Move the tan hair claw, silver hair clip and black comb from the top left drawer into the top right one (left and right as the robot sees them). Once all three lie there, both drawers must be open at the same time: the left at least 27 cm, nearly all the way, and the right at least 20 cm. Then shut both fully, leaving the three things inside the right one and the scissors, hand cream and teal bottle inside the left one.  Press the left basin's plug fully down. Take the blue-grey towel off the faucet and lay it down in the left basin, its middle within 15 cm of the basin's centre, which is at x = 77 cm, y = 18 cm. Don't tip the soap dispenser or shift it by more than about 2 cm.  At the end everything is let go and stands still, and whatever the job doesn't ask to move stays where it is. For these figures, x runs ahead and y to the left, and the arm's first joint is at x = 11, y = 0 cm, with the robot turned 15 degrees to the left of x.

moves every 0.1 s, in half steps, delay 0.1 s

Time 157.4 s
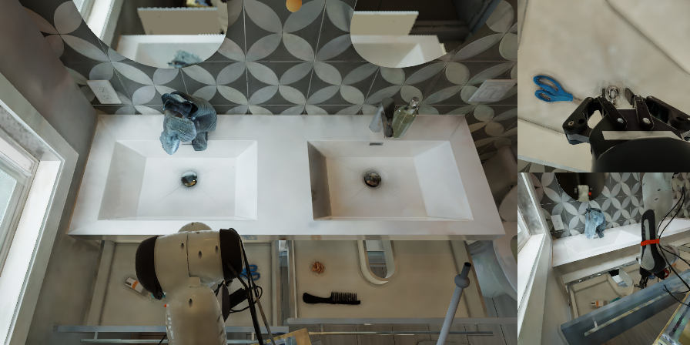C563 R460839292499600499415499447046e466671287

R503506512
R503504512
R502504510502500499492
R502504506502500499492
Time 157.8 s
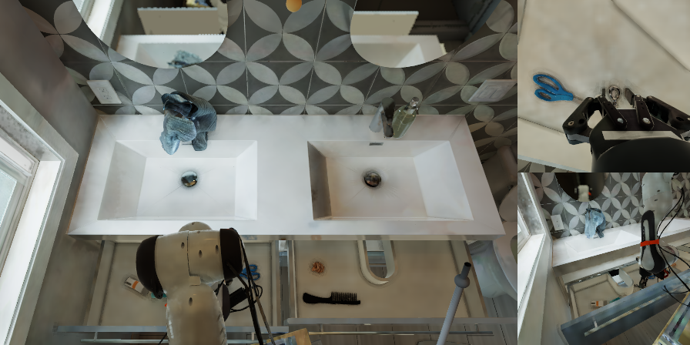C563 R460839294500600500415500447040e466672287

R501502502500500500495
hold
hold
hold
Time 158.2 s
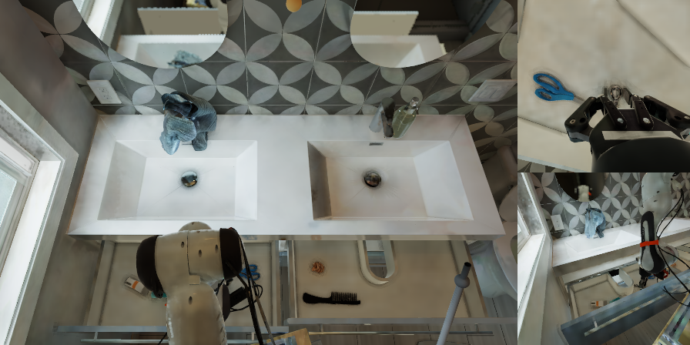C563 R460840294500600500415500447038e466672287

hold
hold
hold
hold
R500498500500500500496
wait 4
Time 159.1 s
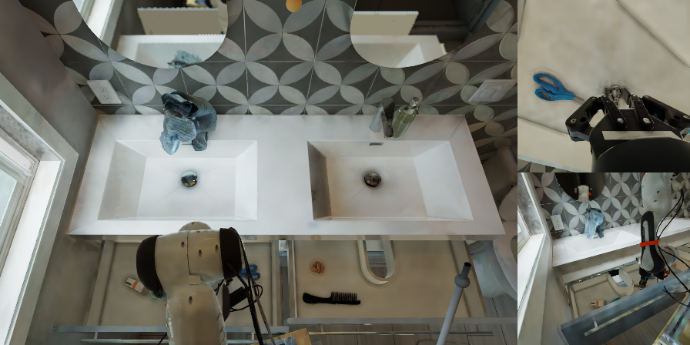C563 R460840294500600500415500447034e466672287

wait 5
R500498500500500500495
R500498500500500500495
hold
hold
hold
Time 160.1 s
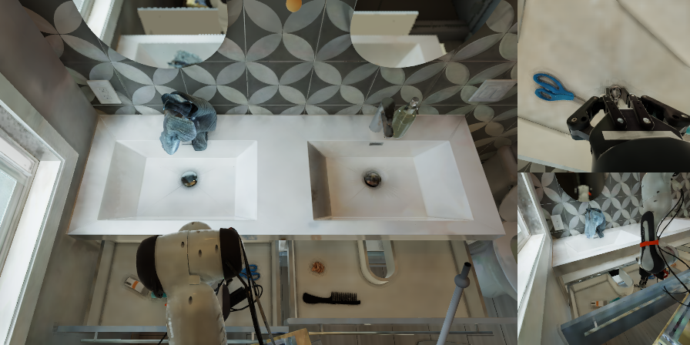C563 R460839294500600500415500447029e466672287

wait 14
R499500498500500500471
R499500498500500500471
R500500500500500500475
R500500500500500500479
